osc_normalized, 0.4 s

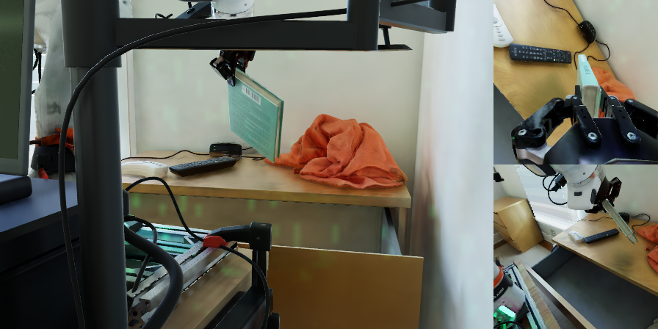R 469 -92 255, 65 23 -72, 73 -45 51, 26. Camera -666 -543 280, 92 34 -19, 35 -94 1

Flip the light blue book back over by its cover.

[0.004, -0.002, 0.001, 0.000, 0.000, 0.000, 1.00]
